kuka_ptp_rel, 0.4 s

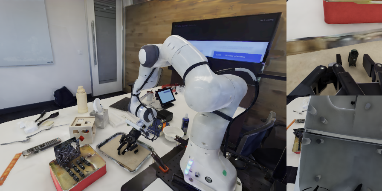R joints -12 60 -3 -113 73 119 7, 437 68 30, -2 85 -52, 100 1 -1, 41. Camera -131 487 664, 65 -68 -35, -70 -71 6

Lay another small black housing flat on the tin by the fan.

PTP_REL {A1 0.41, A2 -0.01, A3 -0.35, A4 -0.03, A5 0.34, A6 -0.26, A7 -0.07}
GRIP(42.0)
